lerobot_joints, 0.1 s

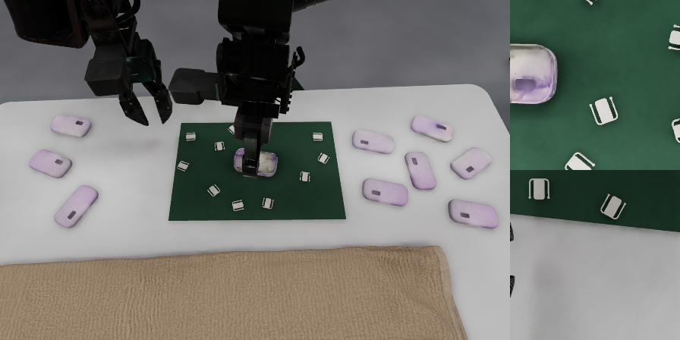R joints -30 -61 49 -119 -131 45 -76, 319 -222 49, 13 1 -99, 8 -100 0, 29. L joints -80 11 -103 -93 22 68 -49, 410 -12 28, 0 0 -100, -97 22 0, 60. Camera 715 -23 559, -47 1 -88, 4 100 -1
{"right_j1.pos": -30.1, "right_j2.pos": -60.5, "right_j3.pos": 49.1, "right_j4.pos": -118.8, "right_j5.pos": -131.4, "right_j6.pos": 44.7, "right_j7.pos": -75.6, "right_grip.pos": 31, "left_j1.pos": -79.7, "left_j2.pos": 11.2, "left_j3.pos": -103.2, "left_j4.pos": -93.0, "left_j5.pos": 22.3, "left_j6.pos": 67.9, "left_j7.pos": -48.8, "left_grip.pos": 63}

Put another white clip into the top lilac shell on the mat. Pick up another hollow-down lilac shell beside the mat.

{"right_j1.pos": -30.2, "right_j2.pos": -60.3, "right_j3.pos": 49.2, "right_j4.pos": -118.9, "right_j5.pos": -131.4, "right_j6.pos": 44.6, "right_j7.pos": -75.7, "right_grip.pos": 31, "left_j1.pos": -80.7, "left_j2.pos": 11.6, "left_j3.pos": -102.7, "left_j4.pos": -94.3, "left_j5.pos": 22.7, "left_j6.pos": 68.8, "left_j7.pos": -49.3, "left_grip.pos": 64}
